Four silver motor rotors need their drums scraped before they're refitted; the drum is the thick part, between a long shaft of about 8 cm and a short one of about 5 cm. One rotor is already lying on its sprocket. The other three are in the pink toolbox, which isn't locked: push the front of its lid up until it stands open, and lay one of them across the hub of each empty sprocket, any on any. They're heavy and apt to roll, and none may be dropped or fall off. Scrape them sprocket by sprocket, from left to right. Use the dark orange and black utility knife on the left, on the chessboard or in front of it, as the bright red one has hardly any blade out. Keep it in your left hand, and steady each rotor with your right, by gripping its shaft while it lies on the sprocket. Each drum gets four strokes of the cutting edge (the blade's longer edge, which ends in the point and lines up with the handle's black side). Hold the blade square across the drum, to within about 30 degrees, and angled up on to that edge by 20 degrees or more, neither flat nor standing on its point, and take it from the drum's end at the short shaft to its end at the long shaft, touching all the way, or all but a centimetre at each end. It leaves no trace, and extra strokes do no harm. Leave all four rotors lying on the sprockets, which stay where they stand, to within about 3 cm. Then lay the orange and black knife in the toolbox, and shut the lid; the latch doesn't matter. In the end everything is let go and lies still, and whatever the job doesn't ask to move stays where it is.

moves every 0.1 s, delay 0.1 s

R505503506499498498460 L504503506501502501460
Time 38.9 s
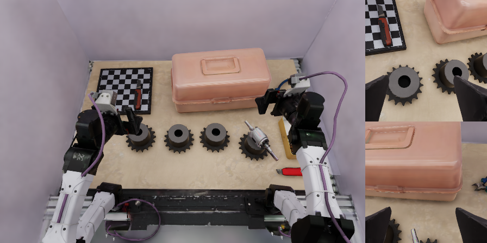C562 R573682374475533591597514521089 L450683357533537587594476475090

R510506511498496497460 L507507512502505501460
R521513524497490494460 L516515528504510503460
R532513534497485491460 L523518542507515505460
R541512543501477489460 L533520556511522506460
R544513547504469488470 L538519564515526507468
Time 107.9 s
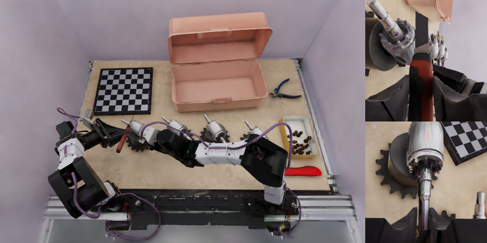C562 R466724352435552556543464583016 L439709354573527563527404510031

L512509493496503498490
L519510488496506500490
L524510485497507500490
L528510481497509499490
L528510480497509499490
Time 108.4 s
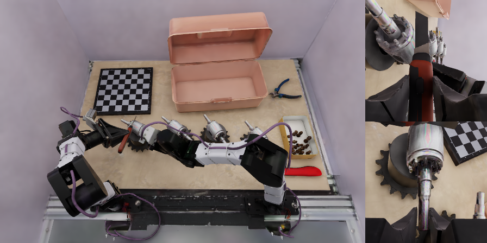C562 R466724352435552556543464583016 L442709353576527560527404508031

L527510480496509499490
L526509481496509498490
L524507481498509499490
L522504482499508500490
L515492486507505503490
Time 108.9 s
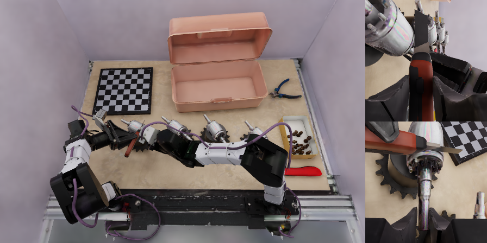C562 R466724352435552556543464583016 L450709348582527551529404503031

L508481490514502507490
L494483499512496506490
L483489507507491503490
L472501515498488499490
L468505519494487496490
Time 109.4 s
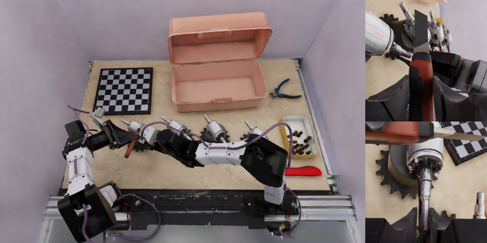C562 R466724352435552556543464583016 L449703347578525557537408490031

L473508518492490495490
L478510514492493495490
L486510510493496495490
L491510507494497495490
L496507503496499497490
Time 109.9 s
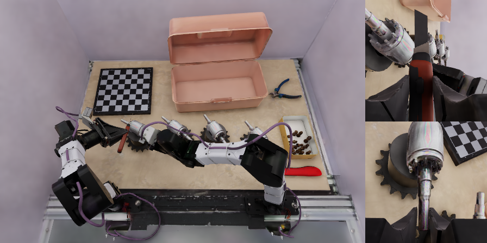C562 R466724352435552556543464583016 L440706353572526564532405503031

L499505502498499498490
L499503501
L499503501
L500503501
L500503501
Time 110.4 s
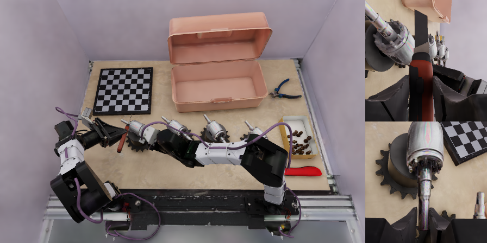C562 R466724352435552556543464583016 L439707354572527564531405505031

L500503500
L501503500
L501503499
L501502499
L502502498
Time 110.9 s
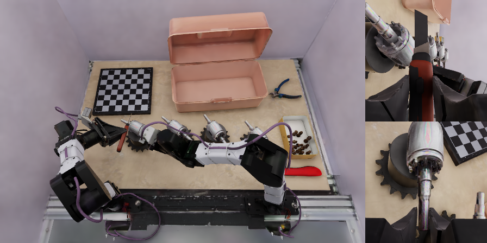C562 R466724352435552556543464583016 L439707354572527565531405505031

L502502498
L502502498
L501501499
hold
hold
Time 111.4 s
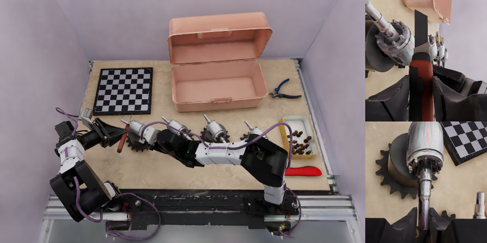C562 R466724352435552556543464583016 L439708354572527564530405506031

hold
L502500498500501500490
L504501497
L504501497
L504501497
L503499499
L502498499
L502498500
L501497500
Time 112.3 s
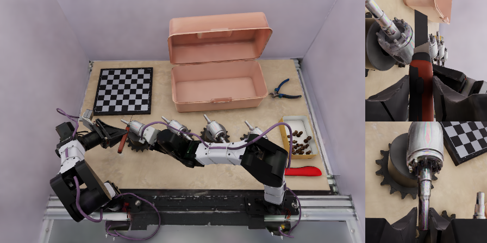C562 R466724352435552556543464583016 L439708353572527564529405507031

L501498500
hold
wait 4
L500504500497501498490
L501509499495501497490
L501512499493501495490
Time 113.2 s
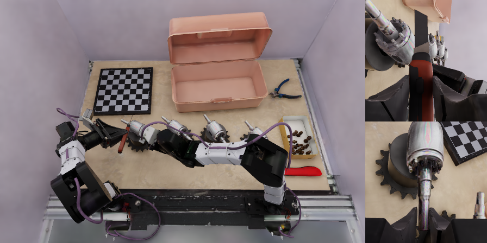C562 R466724352435552556543464583016 L440708353572527564530405506031

L500514499492501495490
L506511496494502496490
L511509492495504498490
L517509488496506500490
L522509484496507501490
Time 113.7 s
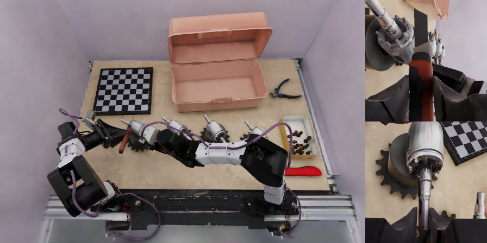C562 R466724352435552555543465583016 L441710353575525561525404509031

L524509481496508501490
L524508480496508501490
L522508482496508500490
L520507483496508500490
L519504484498508501490
